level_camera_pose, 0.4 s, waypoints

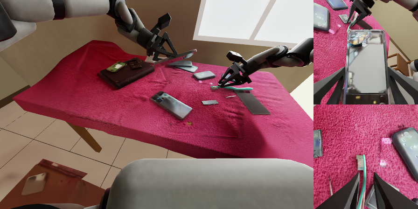R 309 302 433, -65 76 5, 7 -1 100, 24. L 57 173 417, 85 45 -28, 9 -63 -77, 72. Base. Camera 329, 0 72 70, 100 -1 0
R577575358435576505507499600024 L514543354585545472509437423072 B500500500

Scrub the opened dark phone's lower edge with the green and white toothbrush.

R577576358435576506507498600026 L514543354584546472508437423055
